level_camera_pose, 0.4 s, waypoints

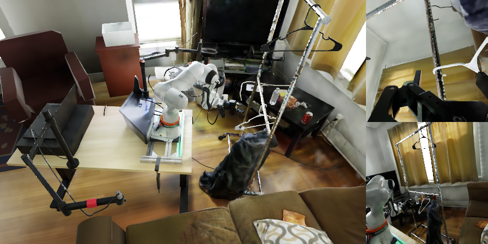R 481 1199 1387, 72 -30 -63, 44 89 8, 80. Camera 1560, 0 70 72, 100 0 0
R620800597572470437544589508080

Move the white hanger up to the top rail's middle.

R622812596577470444543590511080
